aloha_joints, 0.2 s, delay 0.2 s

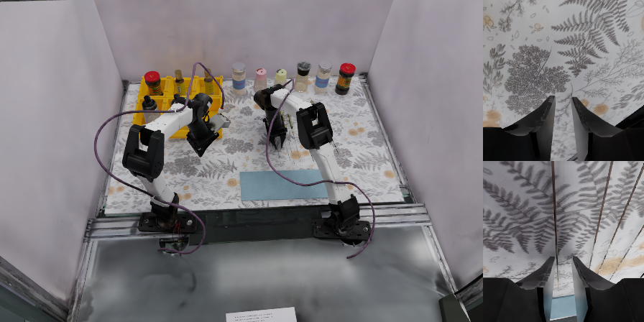R joints 32 141 121 -75 9 23, 367 -89 14, 2 -17 -98, 16 -97 18, 19. L joints -21 83 64 -58 7 29, 245 208 104, 17 -19 -97, -76 -65 -1, 18. Camera -593 17 1155, 61 3 -79, 4 -100 0
[-0.364, 1.447, 1.109, -1.006, 0.123, 0.499, 0.20, 0.559, 2.461, 2.119, -1.308, 0.151, 0.410, 0.21]

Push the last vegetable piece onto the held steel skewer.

[-0.364, 1.447, 1.111, -1.012, 0.128, 0.502, 0.21, 0.560, 2.156, 1.783, -1.015, 0.197, 0.370, 0.24]
